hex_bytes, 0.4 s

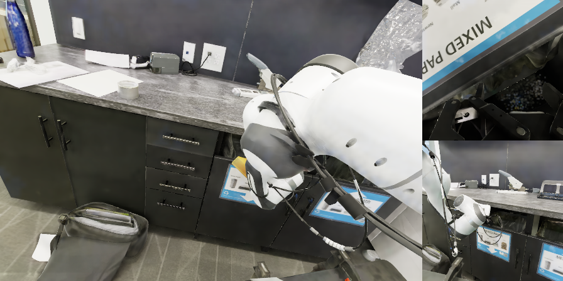R 291 525 761, 11 57 81, -81 -43 41, 88. Camera 372, 10 54 84, 98 -18 0

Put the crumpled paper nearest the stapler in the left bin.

92E73669B8A8AD18E1000
